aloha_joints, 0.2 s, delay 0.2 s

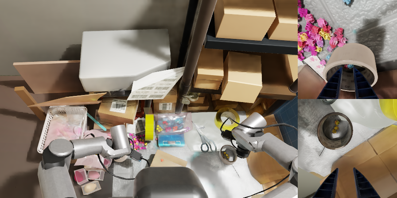R joints -59 -80 74 -93 107 -72 68, 344 -458 133, -2 -27 -96, 83 -54 13, 30. L joints -68 41 -88 -88 -124 -66 -50, 390 150 33, 16 11 -98, -91 41 -10, 21. Camera 0 25 1307, 47 -2 -88, -2 -100 2
[-1.195, 0.713, -1.537, -1.531, -2.157, -1.156, -0.865, 0.21, -1.030, -1.400, 1.288, -1.623, 1.862, -1.258, 1.180, 0.29]

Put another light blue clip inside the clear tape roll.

[-1.258, 0.739, -1.540, -1.581, -2.078, -1.185, -0.660, 0.20, -1.030, -1.400, 1.288, -1.623, 1.862, -1.258, 1.180, 0.29]
